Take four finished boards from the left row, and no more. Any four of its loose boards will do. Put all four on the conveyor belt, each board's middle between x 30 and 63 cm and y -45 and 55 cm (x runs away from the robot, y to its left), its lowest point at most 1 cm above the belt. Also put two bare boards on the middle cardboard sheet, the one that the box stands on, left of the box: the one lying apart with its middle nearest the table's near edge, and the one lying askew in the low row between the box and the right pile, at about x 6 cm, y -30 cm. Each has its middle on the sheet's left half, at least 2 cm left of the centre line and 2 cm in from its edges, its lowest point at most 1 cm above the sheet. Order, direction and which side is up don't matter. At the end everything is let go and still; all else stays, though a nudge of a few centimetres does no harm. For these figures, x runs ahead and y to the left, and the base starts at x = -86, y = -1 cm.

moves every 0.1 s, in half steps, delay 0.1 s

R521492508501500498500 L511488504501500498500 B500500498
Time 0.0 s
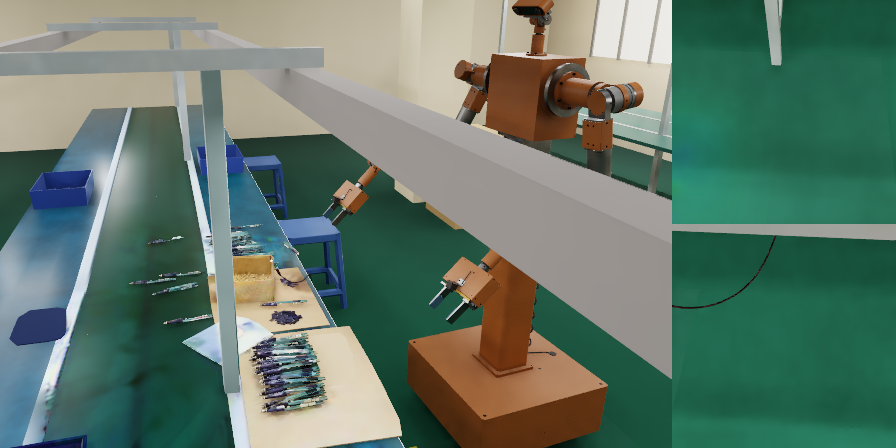C520 R493698800434571475464500593088e614656852 L575705623431567474466502594088e702658666 E500543

R540484520504500495500 L527472502500498496500
R569472533507500488500 L545454507502498490500
R596462541507500481500 L557440514506500485500
R606456548509500478500 L566424517507500481500
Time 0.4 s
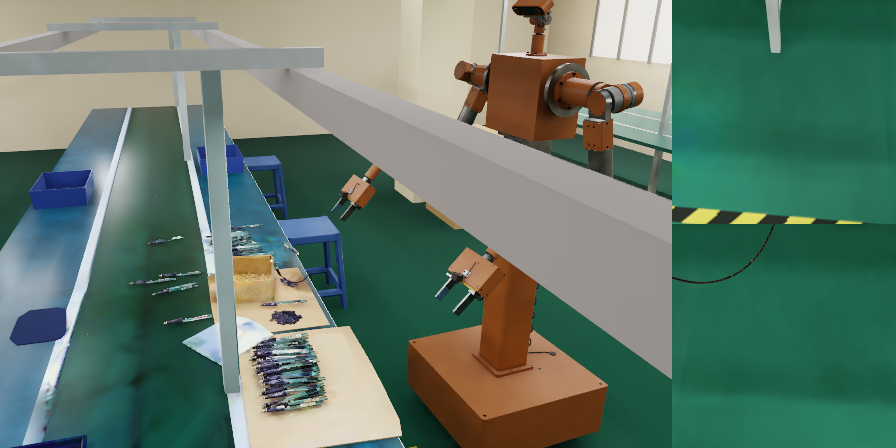C520 R508691805441577477464501593088e619657855 L583696627436573476466501594088e703658665 E500543

R615454551513498473500 L576414521509498478500
R615452551513498471500 L576412519509498476500
R613450550513500471500 L572412519510498474500
R612450550513500471500 L572410519510498474500
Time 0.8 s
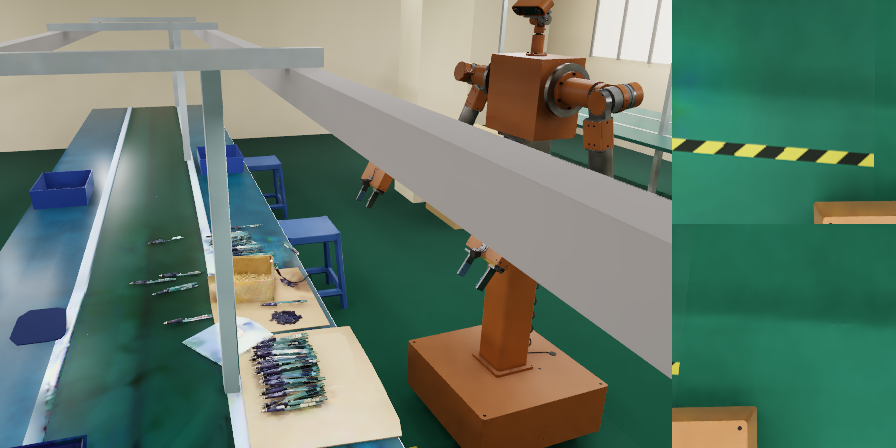C520 R534682815461591484464501593088e620656860 L601680633454587483466500594088e698657660 E500543

R613448550512500470500 L571408521510498474500
R610448549511500472500 L566412519509498478500
R608450548512500475500 L563416516507498481500
R593458542509500482500 L555432513506498485500
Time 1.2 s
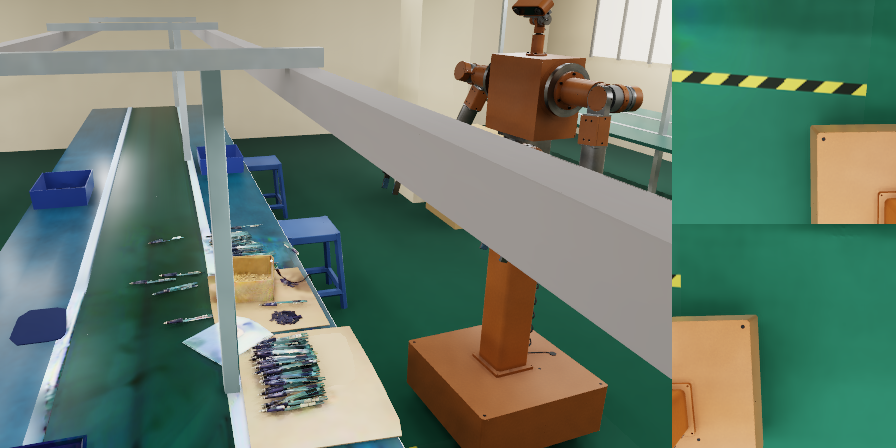C520 R560671826484598492464501593088e617655862 L617661639472596490466500594088e682654655 E500543

R580464537507500488500 L543442510504498491500
R556476528505500491500 L530458505
R536484518502500494500 L521472502499498497500e466492510
R517492511 L513488499e481496510
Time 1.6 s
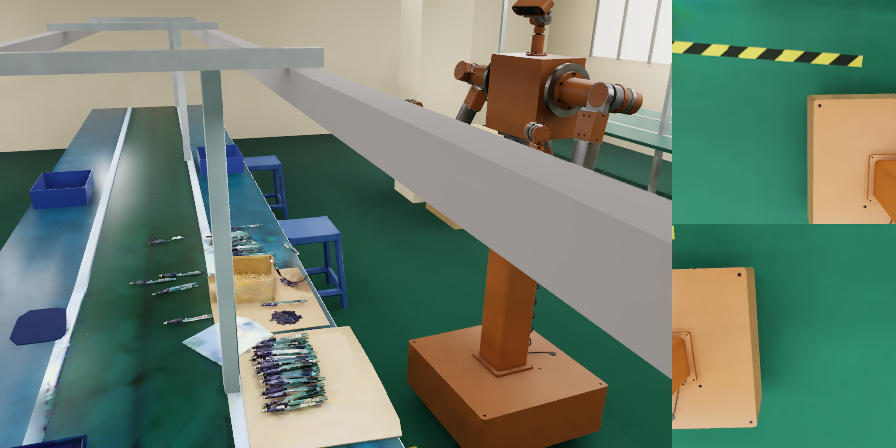C520 R573665831491599495464501593088e616655863 L623652641478597492466500594088e670652655 E500543

R504498506 L503496497
R503500503 L507500494
L507500494
L504500495
R500500504 L503500497
L503500497
hold
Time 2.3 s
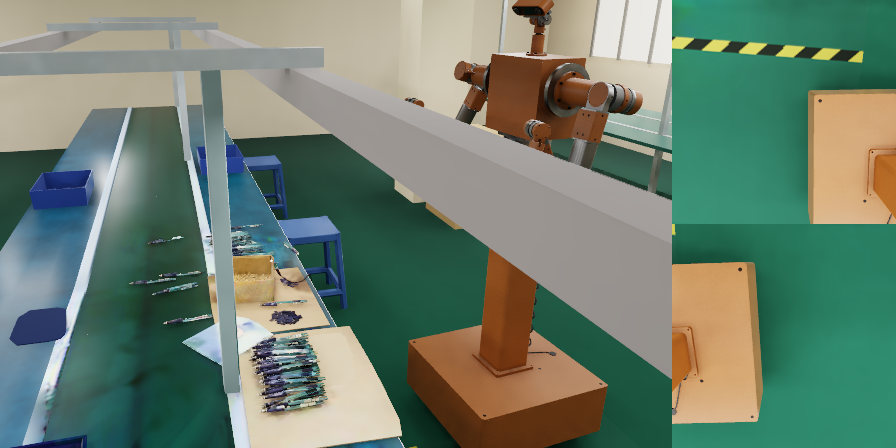C520 R573665831491599495464501593088e615655863 L623651641477597492466500594088e668651656 E500543

B505501500
B510501500
B515501500
B518502500
B519502500
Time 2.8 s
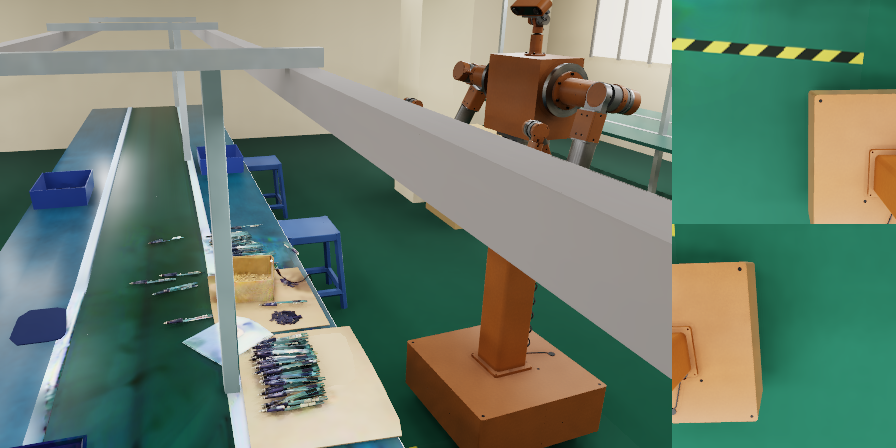C520 R571665830491599495464501593088e613655862 L621651640477597492466500594088e666651655 E500543

B519502500
B519502500
B519502500
B518502500
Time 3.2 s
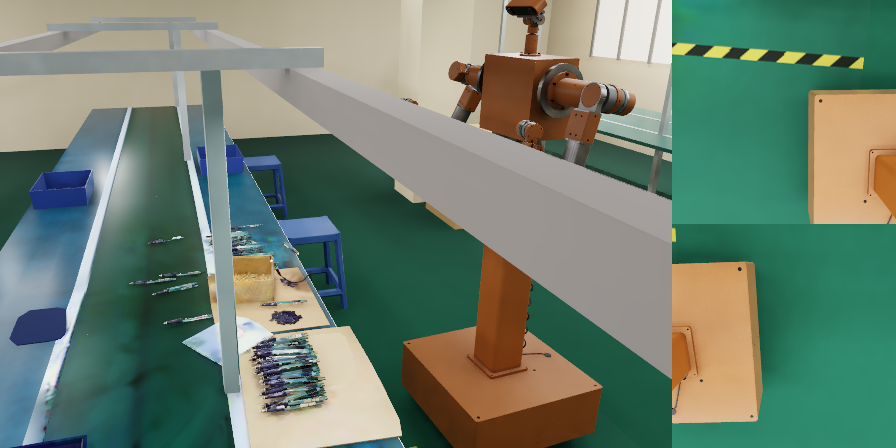C520 R566665828491599495464501593088e608655860 L616651638477597492465500594088e661651653 E500543

B518503500
B518503500
B519503500
B519502500
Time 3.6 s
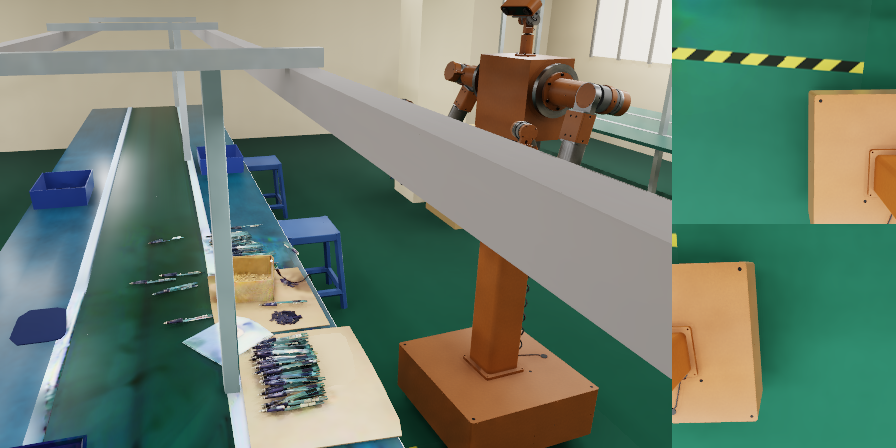C520 R562665826491599495464501593088e604655858 L612651636477597492465500594088e657651651 E500543

B519502500
B519502500
B519502500
B519503500
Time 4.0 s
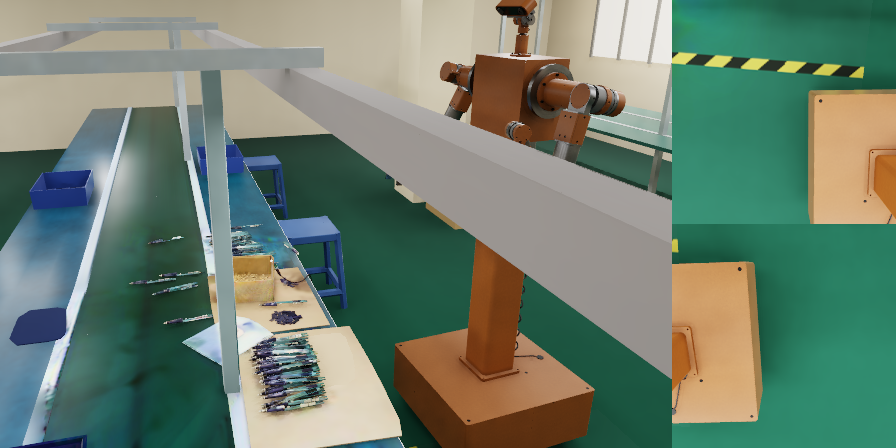C520 R557665824491599495464501593088e599655856 L607651634477597492465500594088e652651649 E500543

B519503500
B518503500
B518502500
B518502500
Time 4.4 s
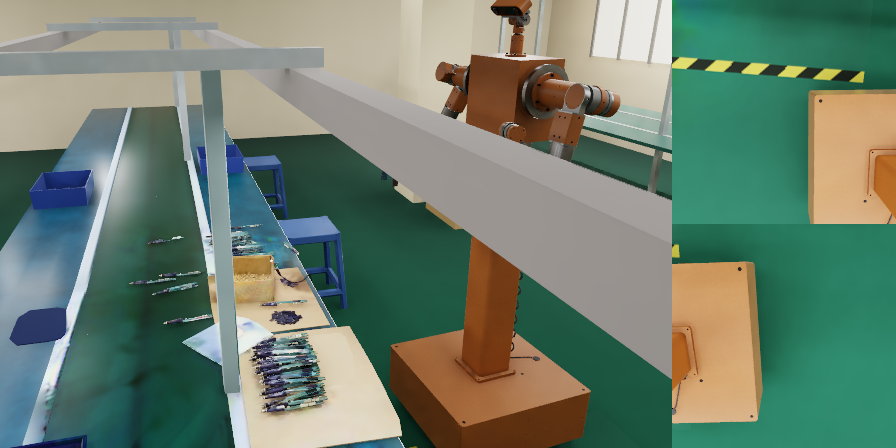C520 R552665822491599495464501593088e595655854 L603651632477597492465500594088e648651647 E500543

B519502500
B519502500
B519502500
B519503499
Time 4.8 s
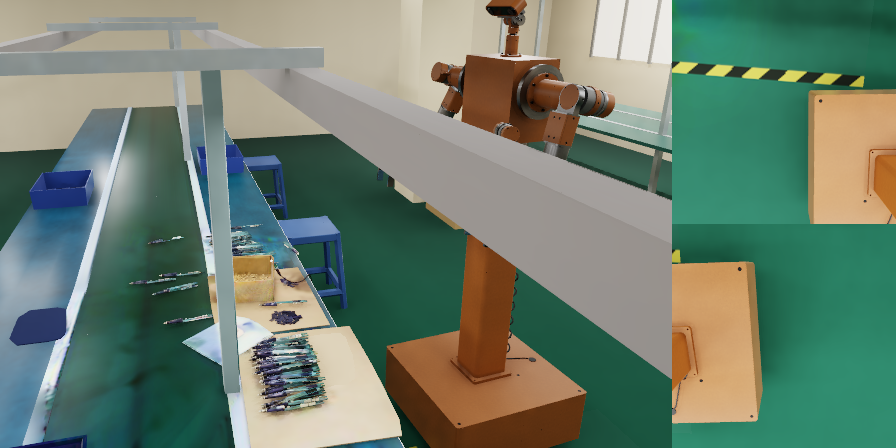C520 R548665820491599495464501593088e590655852 L598651630477597492465500594088e643651645 E500543

B519503500
B519503500
B519502500
B518502500
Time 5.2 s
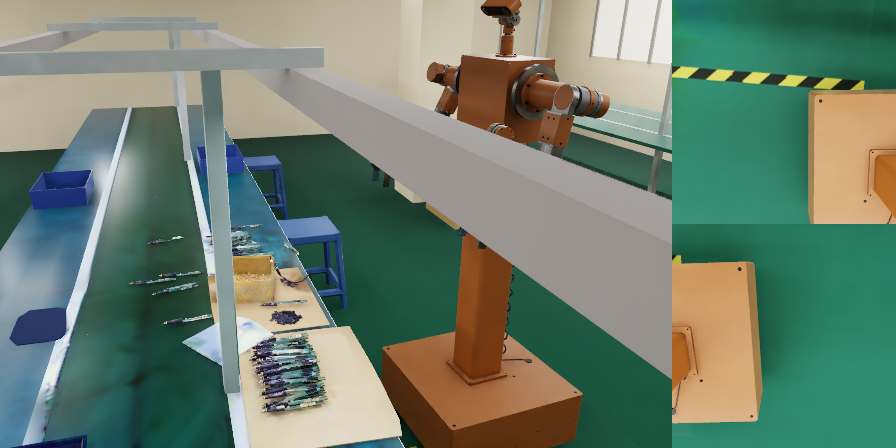C520 R543665818491599495464501593088e585655849 L593651627477597492465500594088e638651642 E500543

B518502500
B518502500
B519503500
B519503500
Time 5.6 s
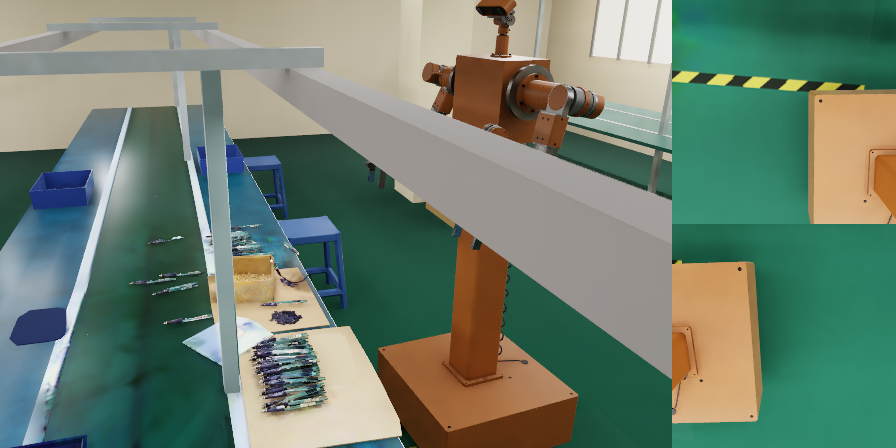C520 R539665816491599495464501593088e581655847 L589651626477597492465500594088e634651640 E500543

B519503500
B519502500
B519502500
B518502500
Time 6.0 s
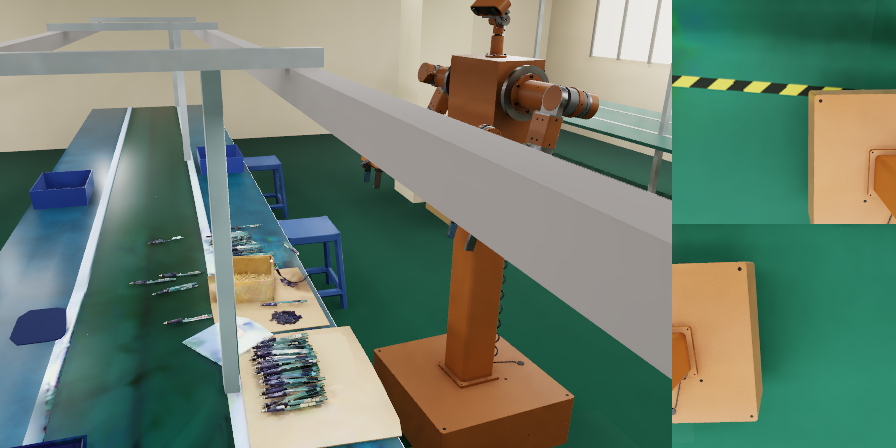C520 R534665813491599495464501593088e576655845 L584651623477597492465500594088e629651638 E500543

B518502500
B518503500
B519503500
B519503500
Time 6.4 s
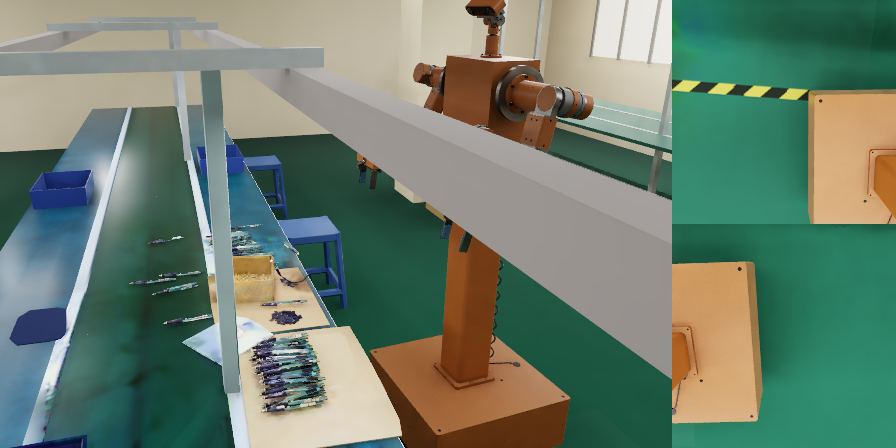C520 R530665811491599495464501593088e572655843 L580651621477597492465500594088e625651636 E500543

B519502500
B519502500
B519502500
B519502500
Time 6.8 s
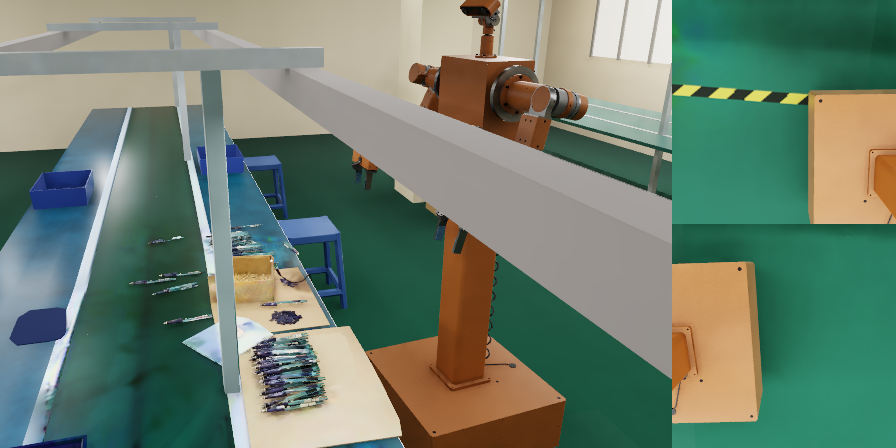C520 R525665809491599495464501593088e567655841 L575651619477597492465500594088e620651634 E500543

B519502500
B518503500
B518503500
B518503500
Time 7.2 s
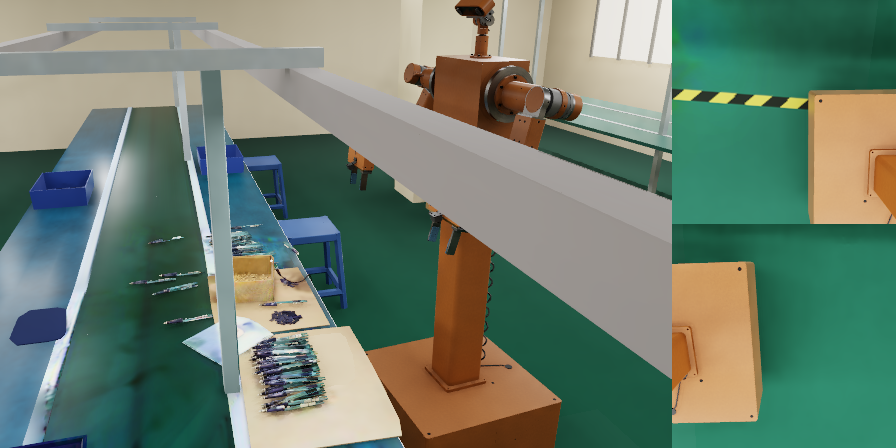C520 R520665807491599495464501593088e562655839 L570651617477597492465500594088e615651632 E500543

B519502500
B519502500
B519502500
B519502500
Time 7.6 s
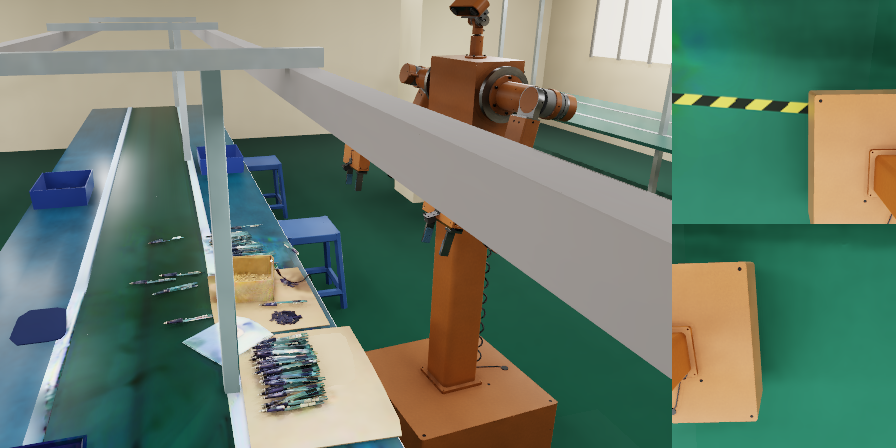C520 R516665805491599495464501593088e558655837 L566651615477597492465500594088e611651630 E500543

B519502500
B519503500
B519503500
B518503500
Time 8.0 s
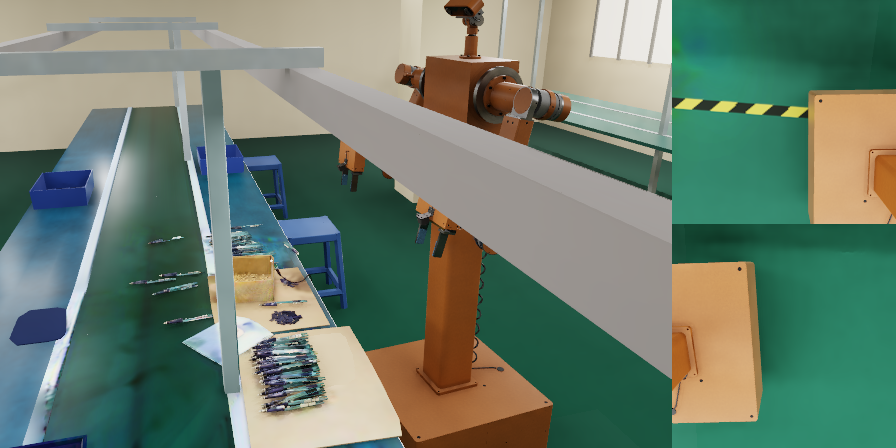C520 R511665803491599495464501593088e553655835 L561651613477597492465500594088e606651628 E500543

B518502500
B518502500
B519502500
B519502500
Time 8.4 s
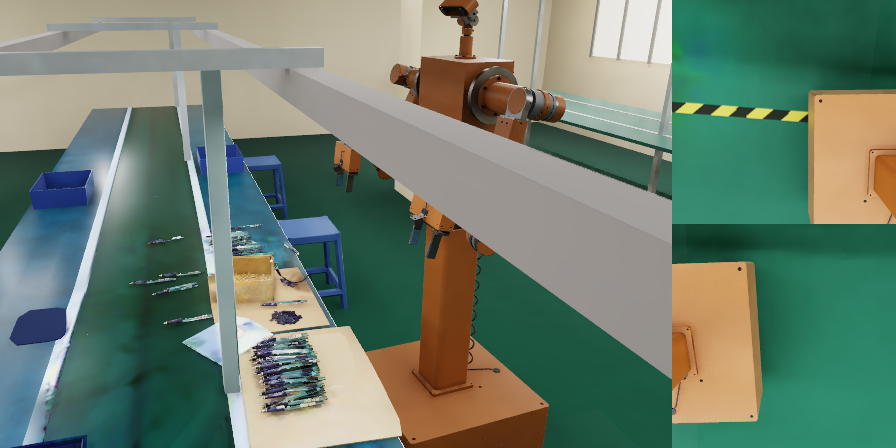C520 R507665801491599495464501593088e549655832 L557651611477597492465500594088e602651625 E500543

B519503500
B519503500
B519503500
B519502500
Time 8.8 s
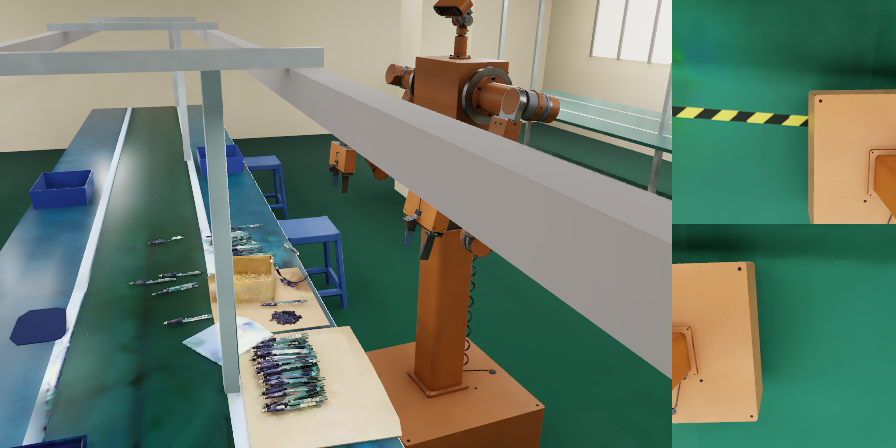C520 R502665798491599495464501593088e544655830 L552651608477597492465500594088e597651623 E500543

B519502500
B518502500
B518502500
B518503500
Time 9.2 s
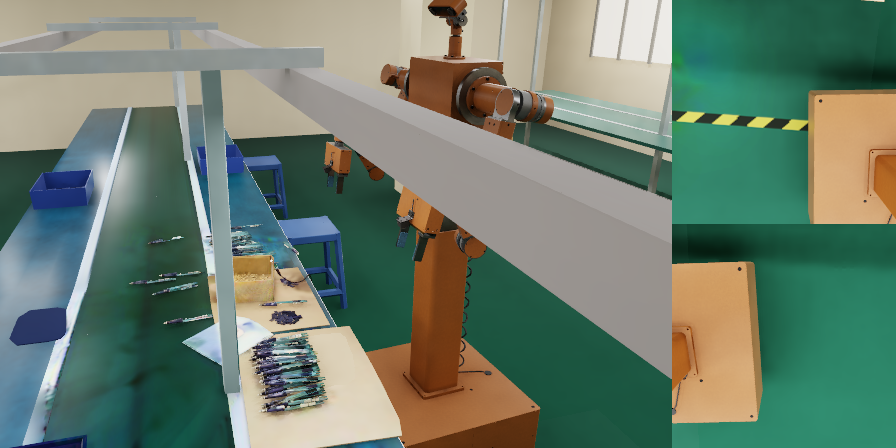C520 R498665796491599495464501593088e540655828 L548651606477597492465500594088e593651621 E500543

B519503500
B519503500
B519502500
B519502500
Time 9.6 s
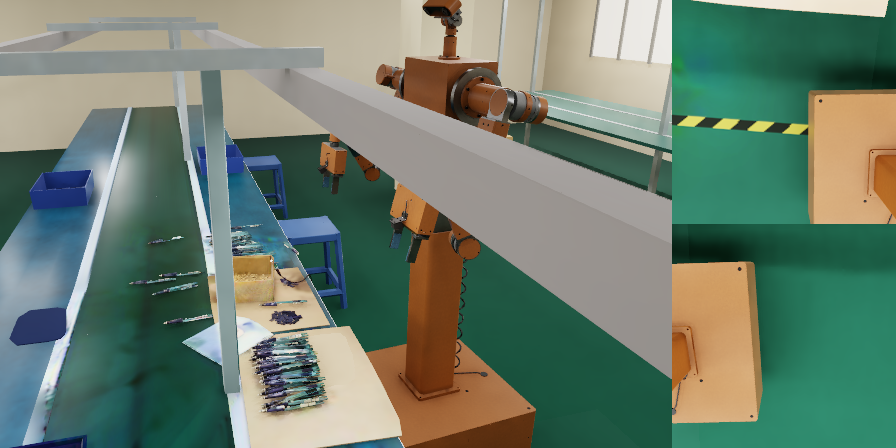C520 R493665794491599495464501593088e535655826 L543651604477597492465500594088e588651619 E500543

B519502500
B519502500
B519503500
B518503500
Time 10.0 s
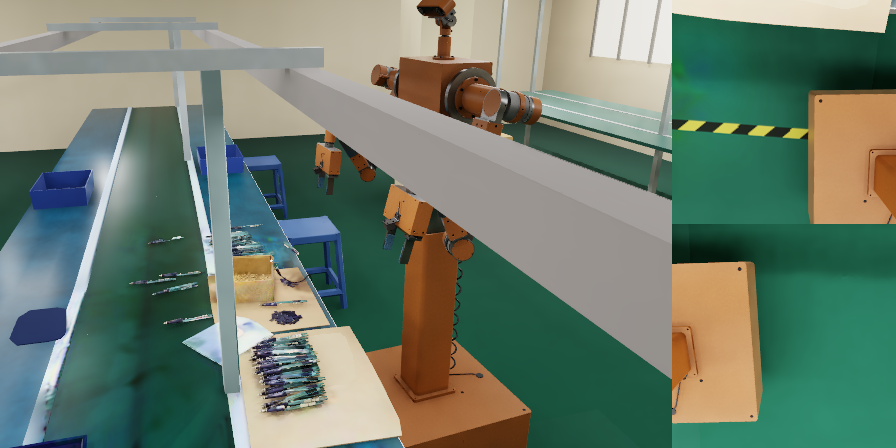C520 R488665792491599495464501593088e531655824 L538651602477597492465500594088e584651617 E500543

B518503500
B518502500
B519502500
B519502500
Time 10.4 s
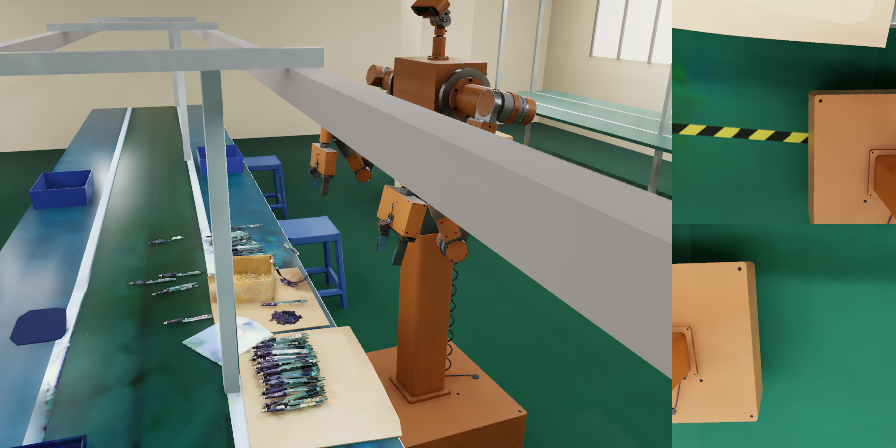C520 R484665790491599495464501593088e526655822 L534651600477597492465500594088e579651615 E500543

B519502500
B519503500
B519503500
B519503500
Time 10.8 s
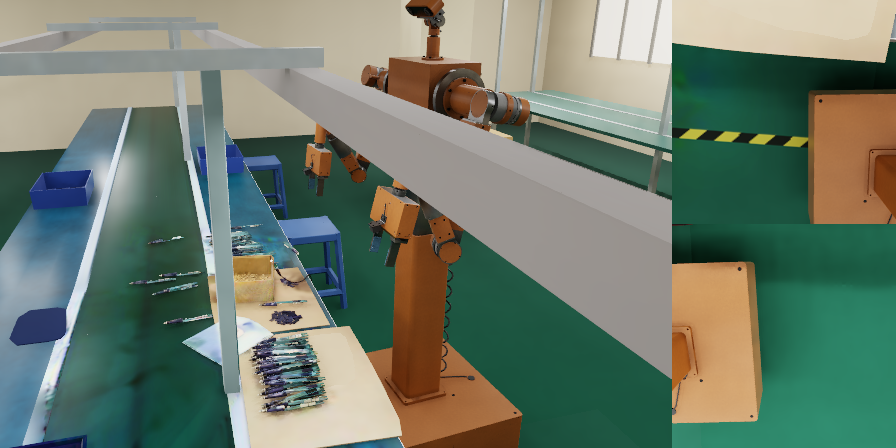C520 R479665788491599495464501593088e521655820 L529651598477597492465500594088e574651613 E500543

B519502500
B518502500
B518502500
B518502500
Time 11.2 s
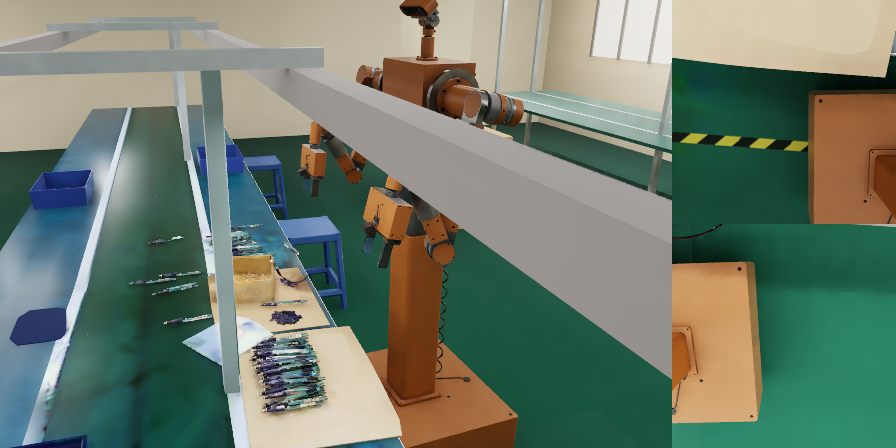C520 R475665786491599495464501593088e517655818 L525651596477597492465500594088e570651611 E500543

B518502500
B519502500
B519503500
B519503500
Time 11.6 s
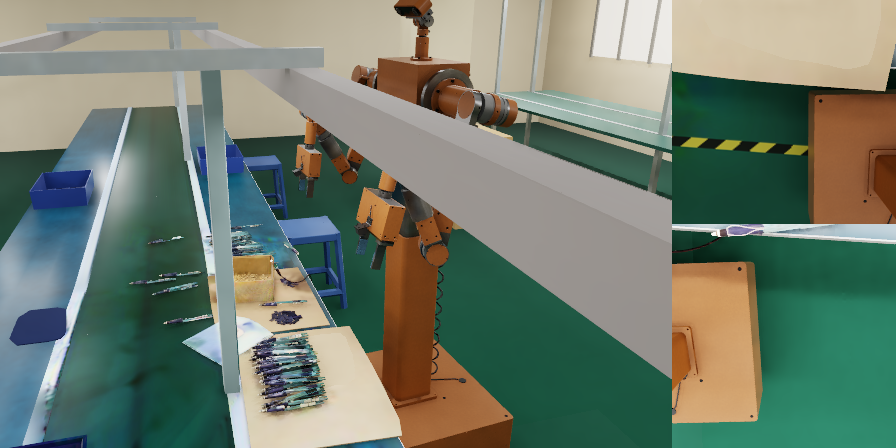C520 R470665784491599495464501593088e512655816 L520651594477597492465500594088e565651609 E500543

B519503500
B519502500
B519502500
B519502500
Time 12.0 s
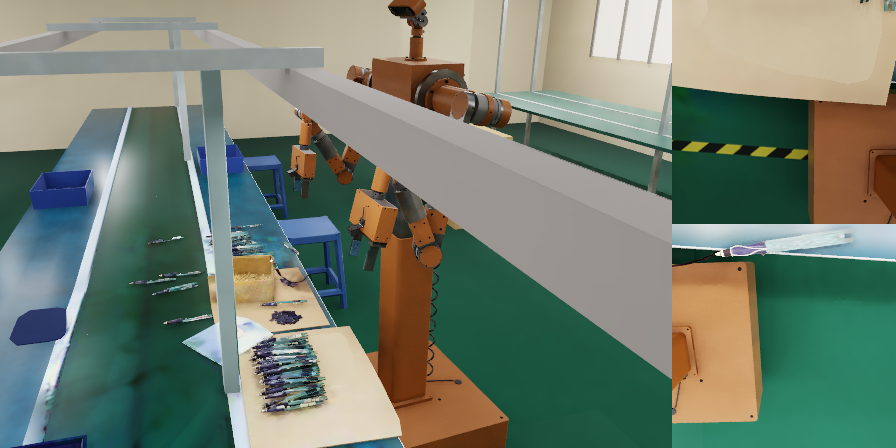C520 R465665782491599495464501593088e508655813 L516651591477597492465500594088e561651606 E500543

B518503500
B518503500
B518503500
B519502500
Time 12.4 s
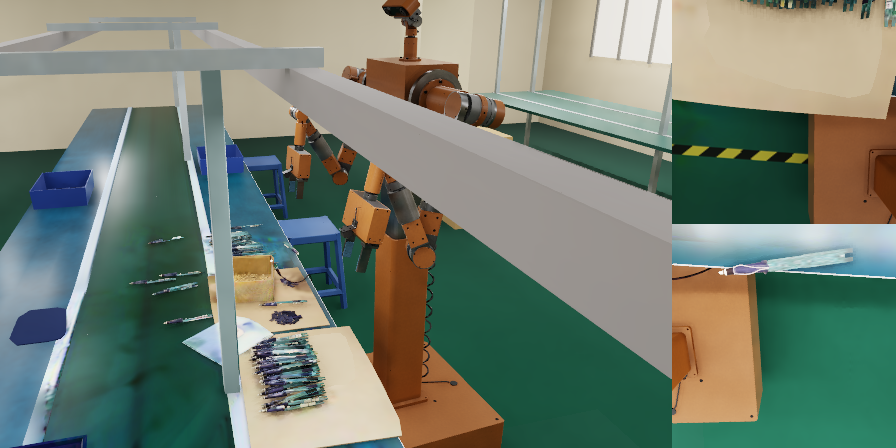C520 R461665779491599495464501593088e503655811 L511651589477597492465500594088e556651604 E500543

B519502500
B519502500
B519502500
B519502500
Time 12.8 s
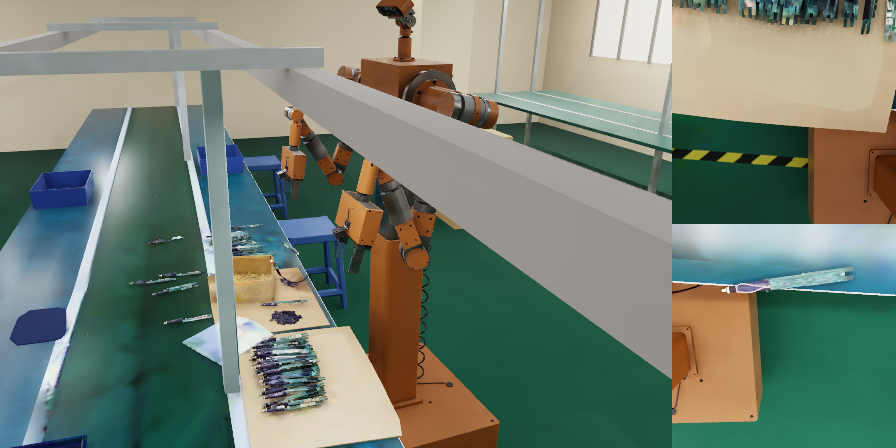C520 R456665777491599495464501593088e498655809 L506651587477597492465500594088e552651602 E500543

B519502500
B518503500
B518503500
B518503500
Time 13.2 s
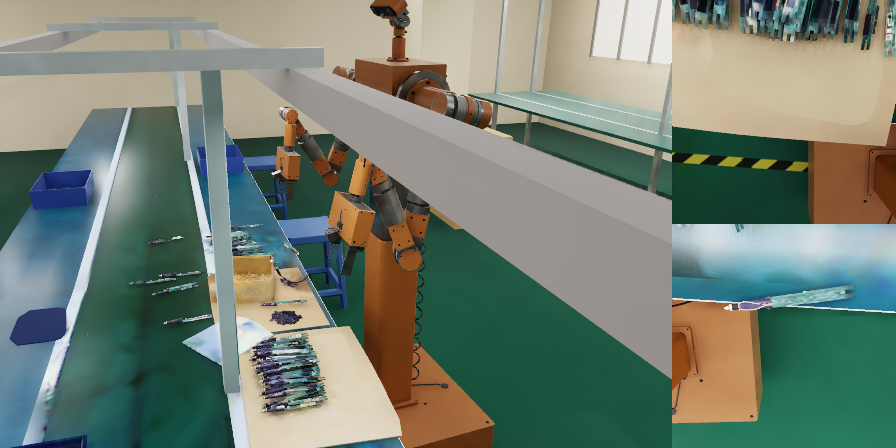C520 R452665775491599495464501593088e494655807 L502651585477597492465500594088e547651600 E500543

B519502500
B519502500
B519502500
B519502500
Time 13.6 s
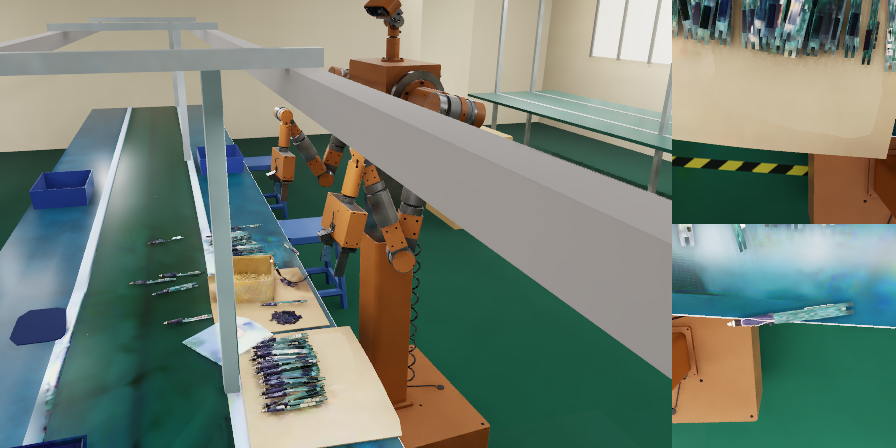C520 R447665773491599495464501593088e489655805 L497651583477597492465500594088e542651598 E500543

B519503500
B519503500
B519503500
B518502500
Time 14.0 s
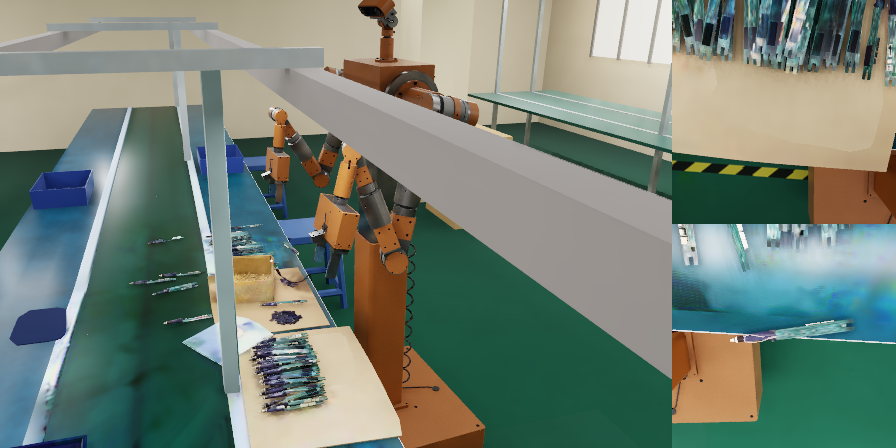C520 R443665771491599495464501593088e485655803 L493651581477597492465500594088e538651596 E500543

B518502500
B518502500
B519502500
B519503500
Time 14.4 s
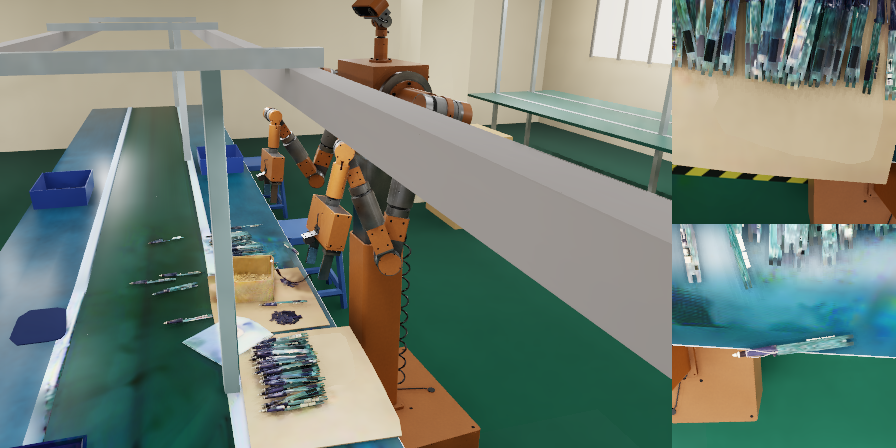C520 R438665769491599495464501593088e480655801 L488651579477597492465500594088e533651594 E500543

B519503500
B519503500
B519502500
B518502500
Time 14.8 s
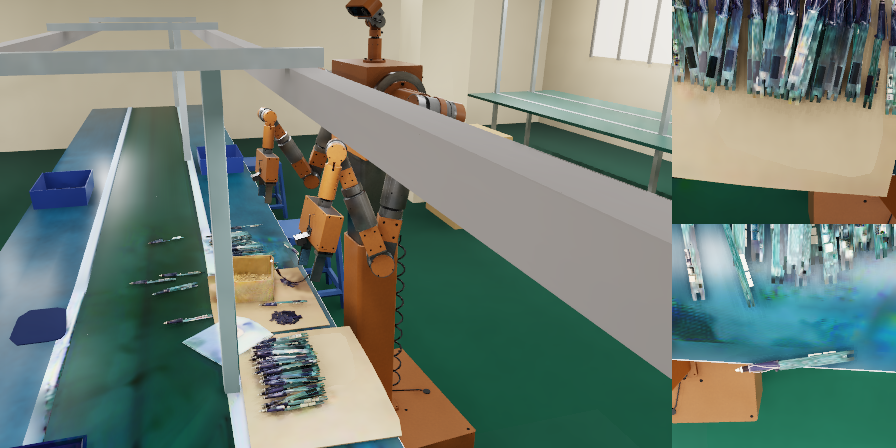C520 R434665767491599495464501593088e476655798 L484651577477597492465500594088e529651591 E500543

B518502500
B518502500
B519502500
B519503500
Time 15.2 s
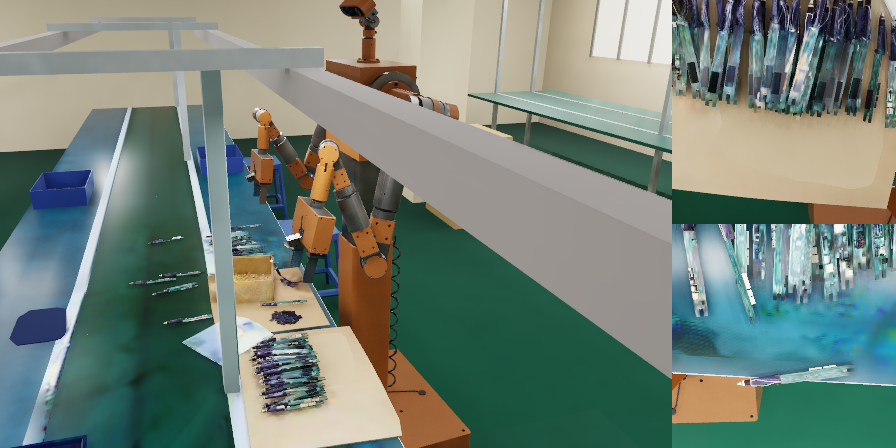C520 R429665765491599495464501593088e471655796 L479651575477597492465500594088e524651589 E500543

B519503500
B519503500
B519502500
B519502500
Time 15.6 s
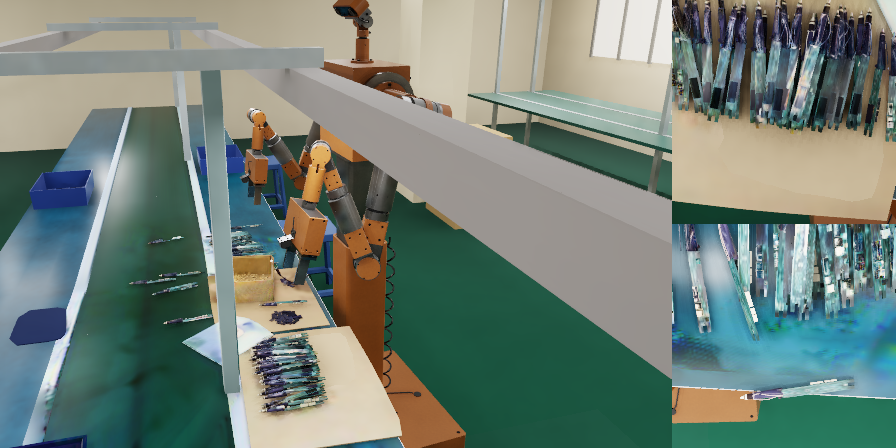C520 R424665762491599495464501593088e467655794 L474651572477597492465500594088e520651587 E500543

B519502500
B513502500
B508502500
hold
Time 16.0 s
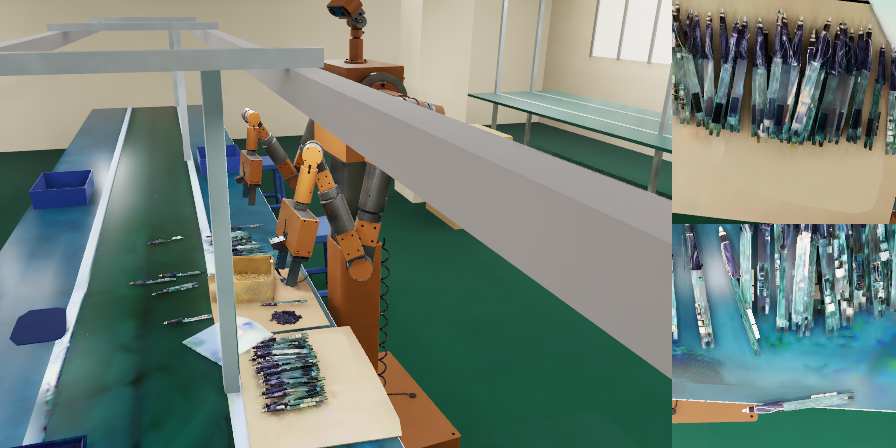C520 R421665761491599495464501593088e463655793 L471651571477597492465500594088e516651586 E500543

hold
hold
hold
R512510507502490501460 L498510521500500500460
R527520515502482501460 L495518541500502500460
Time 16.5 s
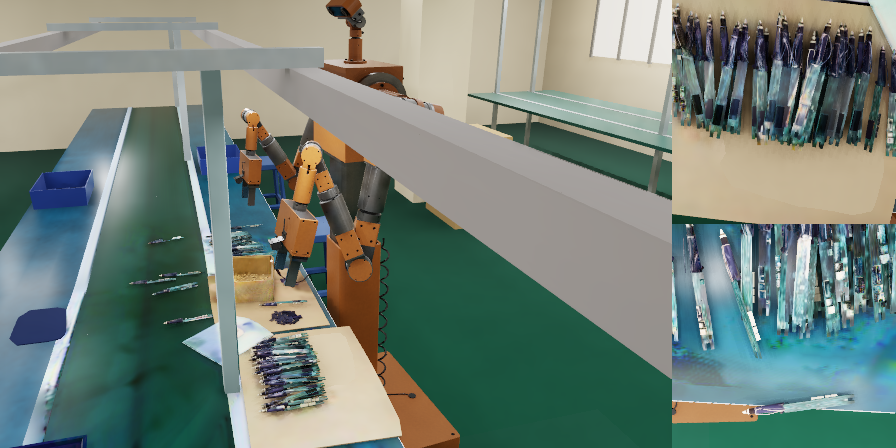C520 R421666761490599495461501592078e466654795 L471652571478597491464501593078e517652588 E500543

R546532524503464499460 L493534572500504500460
R559542531505448498466 L490546597502506501466
R561544536506444496479 L493554613502510501478
R559542536506440496491 L492558621500510500491
